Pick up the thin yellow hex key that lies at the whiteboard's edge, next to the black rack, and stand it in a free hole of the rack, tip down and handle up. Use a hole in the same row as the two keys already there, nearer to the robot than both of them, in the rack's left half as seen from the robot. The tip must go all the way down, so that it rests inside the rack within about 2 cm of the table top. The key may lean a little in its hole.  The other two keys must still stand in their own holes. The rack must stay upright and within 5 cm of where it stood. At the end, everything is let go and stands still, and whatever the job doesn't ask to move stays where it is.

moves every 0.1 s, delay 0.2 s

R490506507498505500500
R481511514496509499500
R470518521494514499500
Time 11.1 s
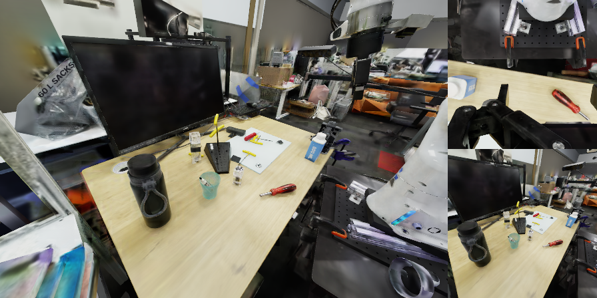C533 R604529375524595481445498417088e676451310

R463521526492518498500
R460520528492519497500
R459520530491520497500
R458520531491520497500
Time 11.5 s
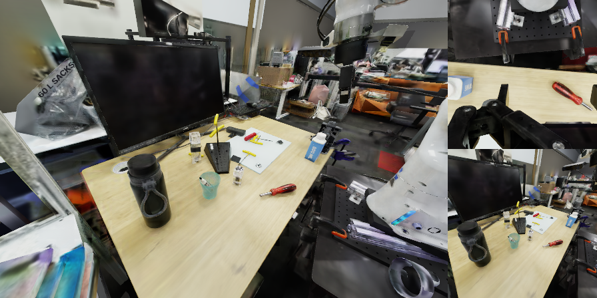C533 R598534379521595476436495423088e669447316

R461518529492519498500
R461519529492520498500
R461520529492521498500
R464518526492519498500
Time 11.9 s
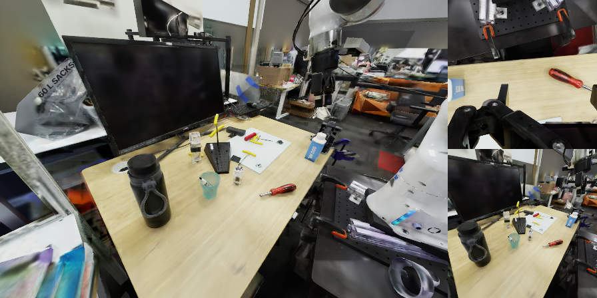C533 R588541387519592465424491436088e654442328

R464520527492520498500
R462522528492520498500
R465521526493519498500
R465523527493519498500
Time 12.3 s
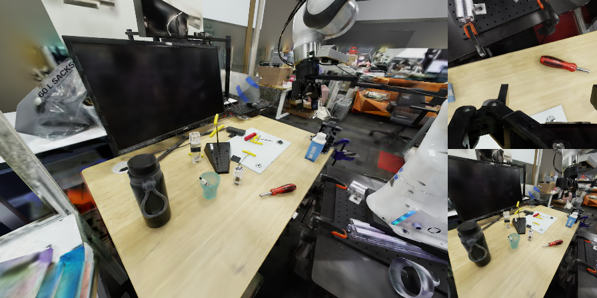C533 R579548393513588455413488452088e640441339

R464525527492521498500
R468521524493519498500
R468523525493519498500
R467525526493521498500
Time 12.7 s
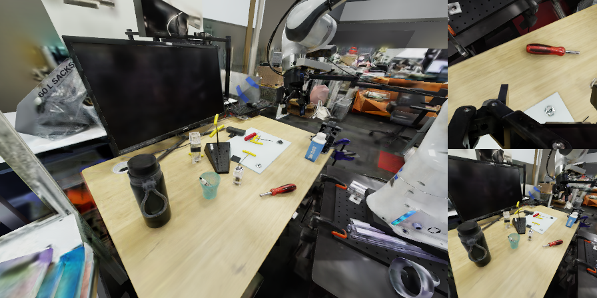C533 R570555399506585447406487469088e629444348

R470521523494518499500
R470524524493519498500
R468527525492521498500
R472522522493518499500
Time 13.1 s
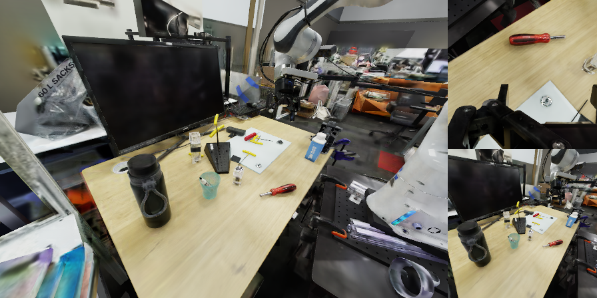C533 R563563404498581441402488487088e620449357

R472526523493519498500
R471529524492521498500
R474523520494518499500
R474527521493519499500
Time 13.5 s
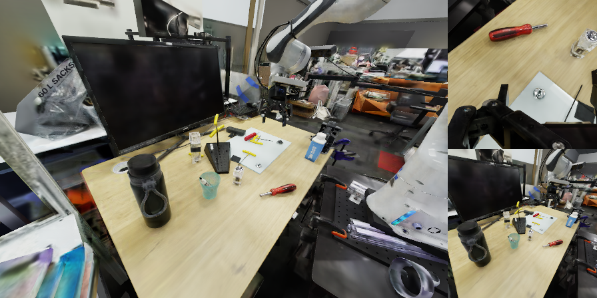C533 R556571409489576437401489505088e613454364

R473529522492521498500
R476523519493518498500
R477525519493518498500
R477525518493518499500
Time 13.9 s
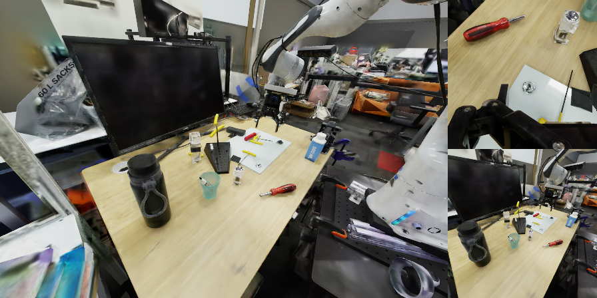C533 R550580413478572434403492523088e608460371

R477523517494518499500
R482516513495513500500
R483514512496512500500
R484511511496511500500
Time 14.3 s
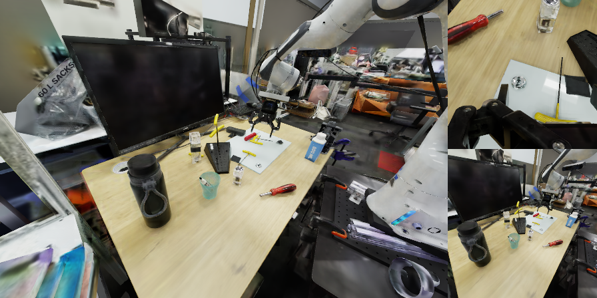C533 R546588417469569434408496538088e605466376

R484510511496511500500
R485509510497510500500
R486508509497509500500
R487507509497508500500
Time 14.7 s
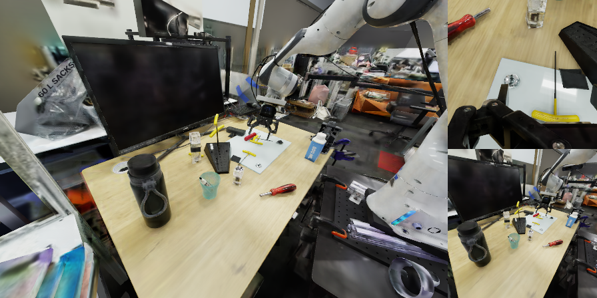C533 R544592418465567435411498546088e604469378

R487506509497508500500
R487506509497508500500
R488505508498507501500
R489502507498505501500
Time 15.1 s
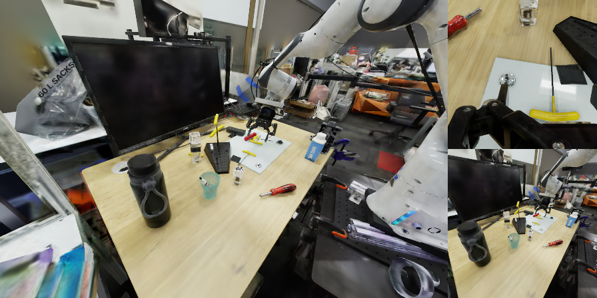C533 R543595419462566435414500551088e603471380

R490500507499504501500
R490498507499504501500
R491498506499504501500
R491498506499504501500
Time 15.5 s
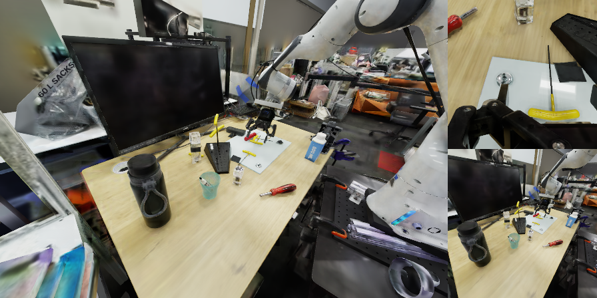C533 R542597420461566436415501553088e602472381

R493499505
R496499504
R498500502
hold
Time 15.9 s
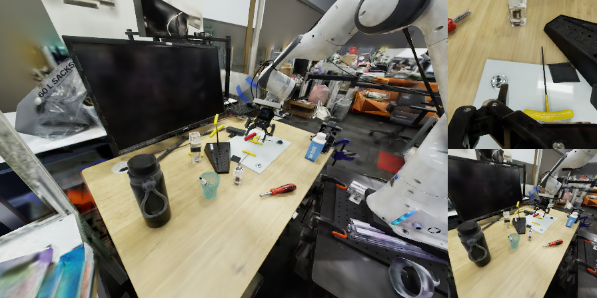C533 R540596421458565436417500555088e603472381

hold
hold
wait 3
R494513495500499500460
R488526491500499500460
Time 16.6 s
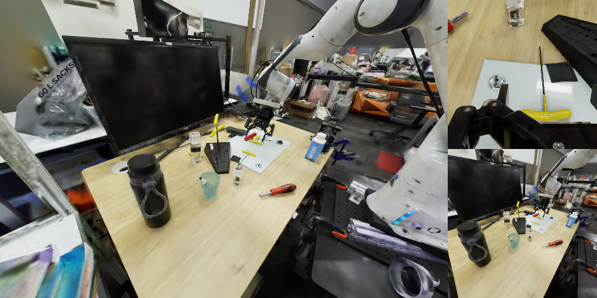C533 R540596421458565437417500556088e603473382

R486533489500499500460
R488537490500499500460
R491535493501499500470
R494530496501498501480
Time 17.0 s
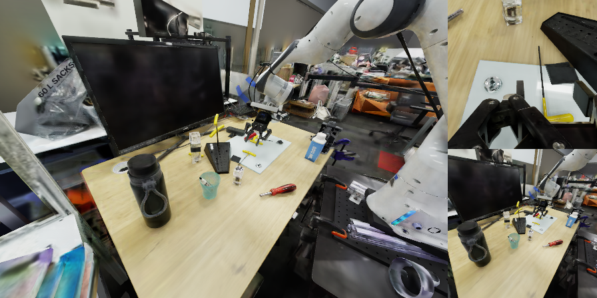C533 R537601419457564436417501556052e601475383

R496525498502498501495
R497520499502497502500
R497516499502497502500
R498510499502497502500
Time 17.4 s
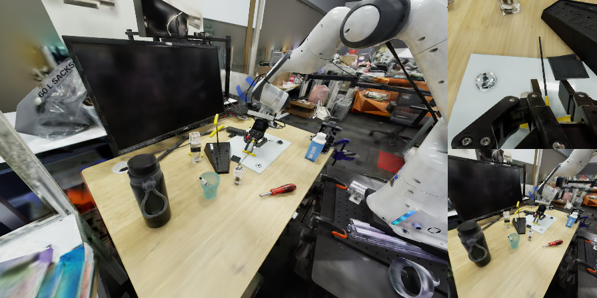C533 R535610417458564436418502557026e598481385

R498509499502498502500
R499509500502498502500
R500510499502498502500
R500511499502497501500
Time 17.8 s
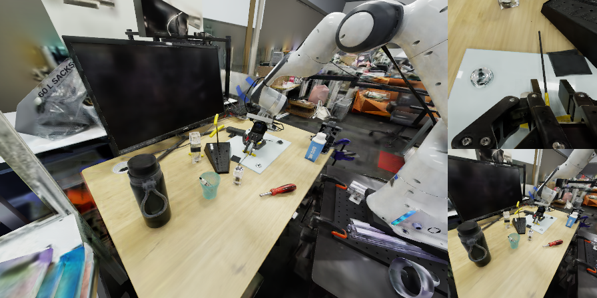C533 R535614417458564436418502557026e597483386

R500511499502497501500
R500508499502497502500
R500506499502497502500
R500504500502498502500
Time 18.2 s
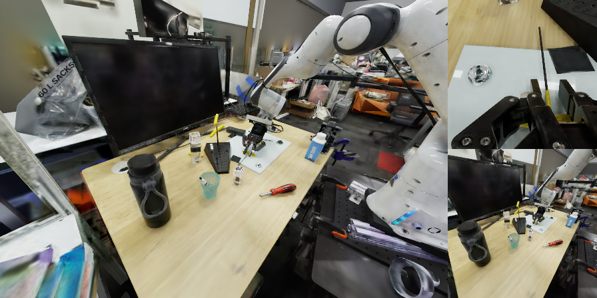C533 R534616417458564436418502557026e597484386

R500502500502498502500
R501502500502498502500
R501502499502498502500
R501502499
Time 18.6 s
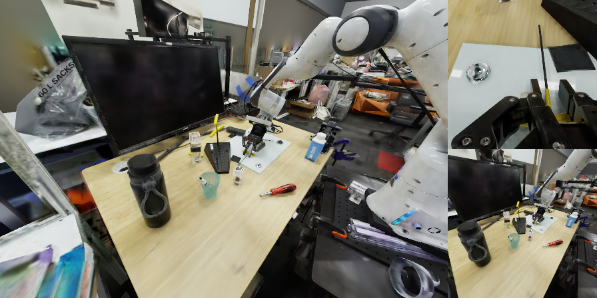C533 R534617417458564436418502557026e597485387

R501501499
R501501499
hold
hold
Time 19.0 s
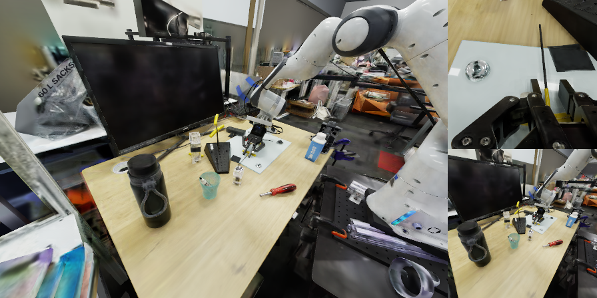C533 R534617417457564436417500556027e596485387

hold
R502500499
R502500499
R502500499
R502500499
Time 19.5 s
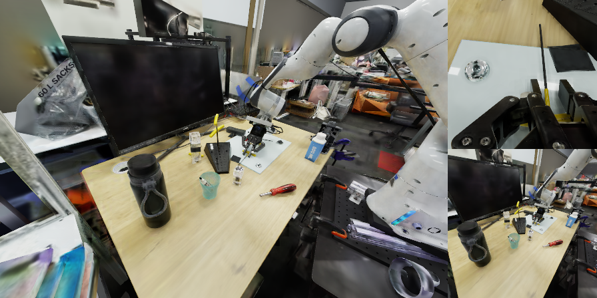C533 R534617417458565437417500555027e596485387

hold
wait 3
R500499499500500500474
R500499499500500500474
R500499499500500500475
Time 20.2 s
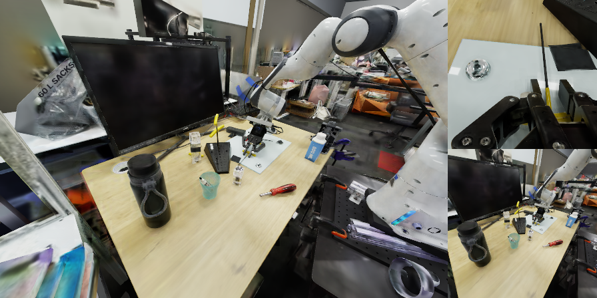C533 R534617417458565437417500555026e596485387

R500499499500500500491
hold
hold
hold
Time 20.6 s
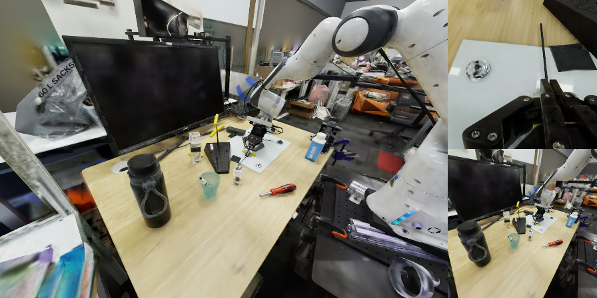C533 R534617417458565436417500555004e596485386

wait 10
R499490500503498499497
R498481500507497499497
R496470498514493499497
R496462495519490498497
R496458491522488497497
R497457488524487497497
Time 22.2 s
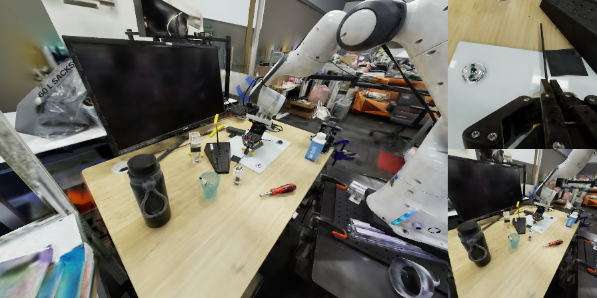C533 R532613418458569441416495553004e596480382

R498460487524487497497
R499463487525487497497
R499467488524487496497
R498470490524487496497
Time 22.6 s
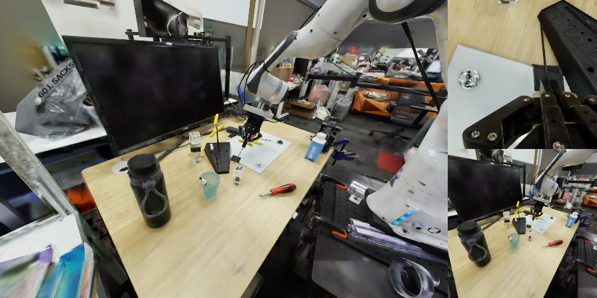C533 R528602415465582456410484542004e598467370

R495473491524488497497
R493475492524489497497
R491477492524490497497
R489478492524490496497
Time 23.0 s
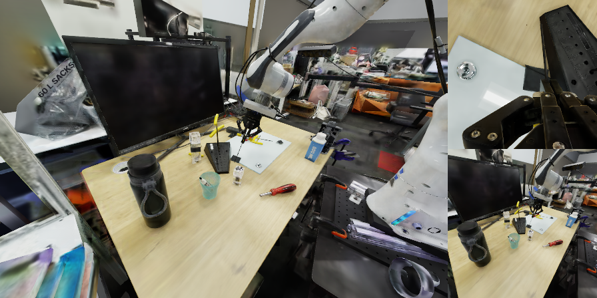C533 R526593412471592474406477525004e602458358

R486479492524490497497
R484480493524490497497
R483482494524490498497
R482484494524490498497
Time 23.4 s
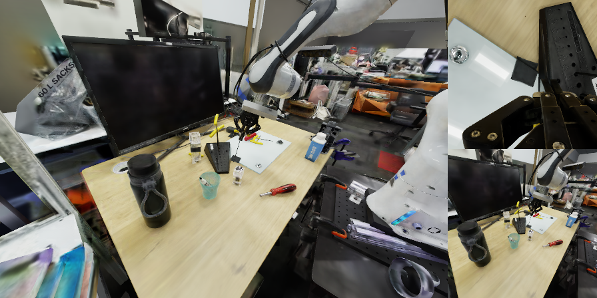C533 R522588409475597496403475507004e605453350

R481485495523490498497
R480486495523490499497
R479487495523490499497
R479489496524490499497
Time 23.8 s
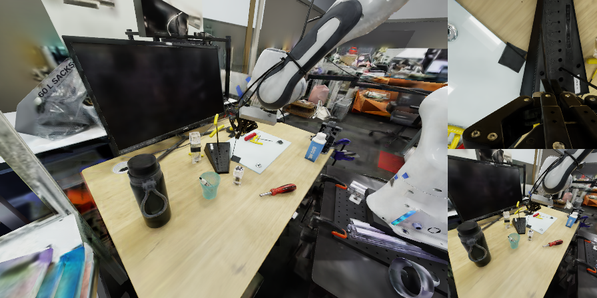C533 R517584406476596517403477490004e605452343

R478493497525491499497
R476497499526491499497
R478500503520493499497
R476501507520493499497
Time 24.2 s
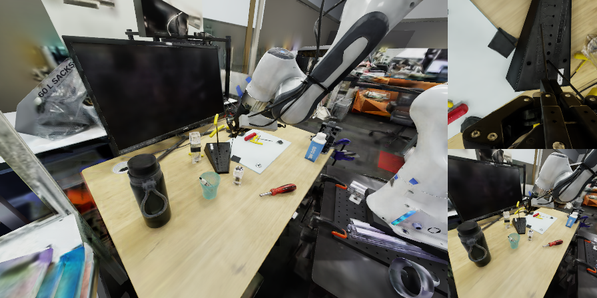C533 R513581402473590534405481476004e603452334

R477501511519493499497
R478499513519494499497
R480498512517495499497
R479498511515496499497
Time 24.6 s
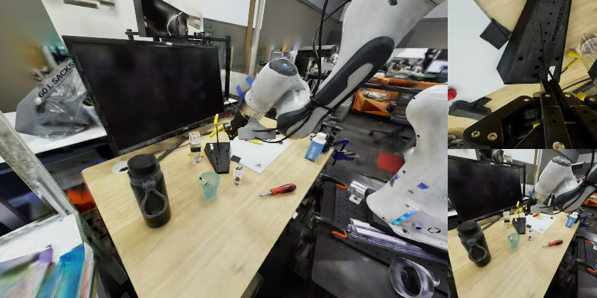C533 R510582400471584546407486466004e597457321

R478497511513496499497
R476496512512496500497
R476495512511497500497
R479494512510498500497
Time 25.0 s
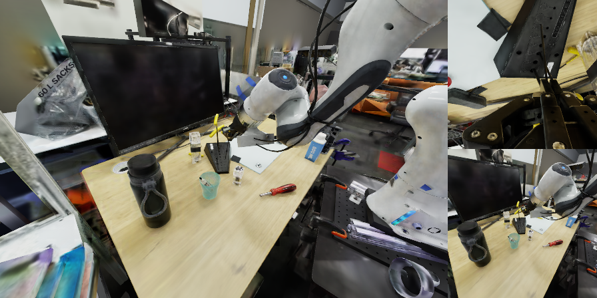C533 R508583400470580552408490462004e592462312

R481494510508499500497
R483494509507499500497
R483494508506499501497
R484493508505499501497
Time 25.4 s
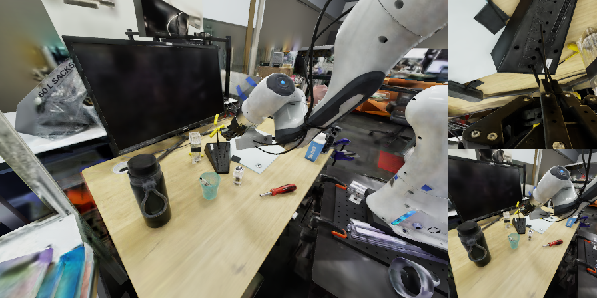C533 R507583401469577555409493460004e590466309

R486495506504499500497
R491498505503499500497
R496500503
R500501502
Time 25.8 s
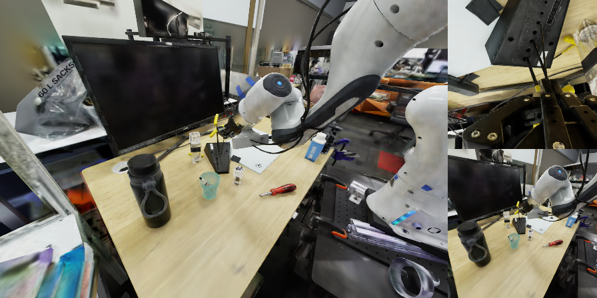C533 R503582402468575558409493459004e588468308

hold
hold
hold
hold
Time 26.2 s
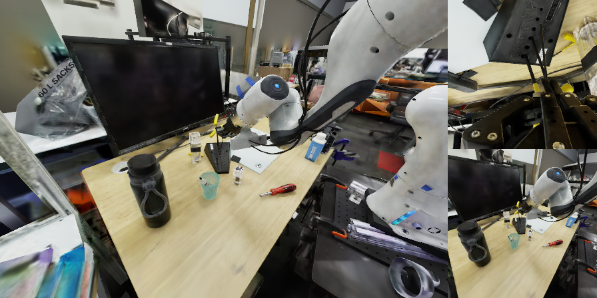C533 R503582403468574559409494458004e587469307

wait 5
R502502499
R503504499
R503506499
R503508498
R503507497
R502506497
R502505497
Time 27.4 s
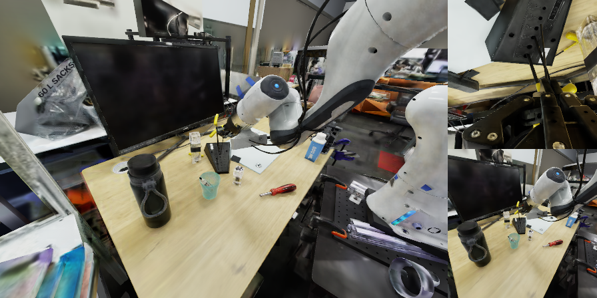C533 R503582404469574559409494459004e587469307

R502505497
R501505497
R501504498
R501502499
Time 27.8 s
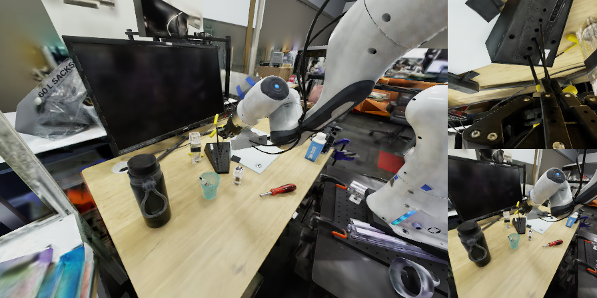C533 R503583403469574559409494459004e587469307

hold
hold
R499502501
R498504502
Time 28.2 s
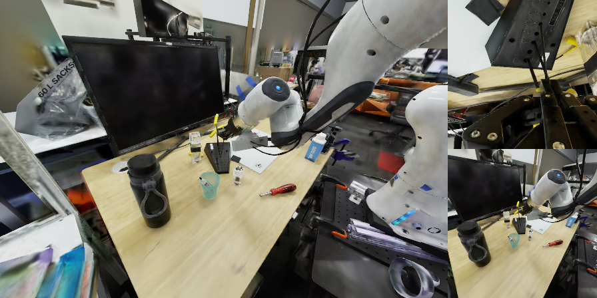C533 R504584403468575558409494458004e586470308

R498504502
R498503502
R498501502
R498500502
R497500502
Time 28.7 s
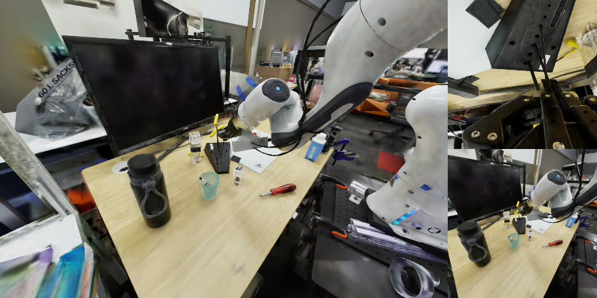C533 R504585403468575558409493458004e586470308

R497500502
R497500502
R497500502
R498500502
R498500502
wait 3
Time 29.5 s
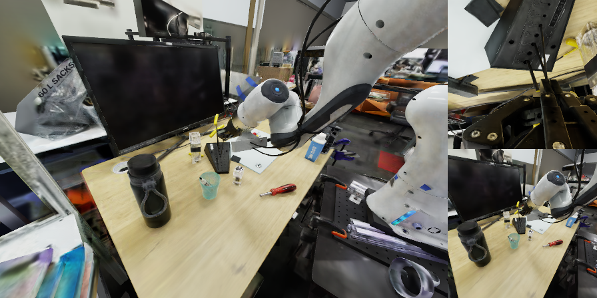C533 R503585403468575558409494458004e586470308

hold
R500501500
R499502501
R498504502
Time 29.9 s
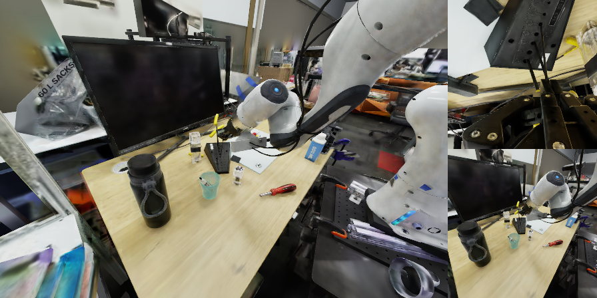C533 R503585403468574559409494458004e585471308

R497504504
R498505503
R499505502
R499504500
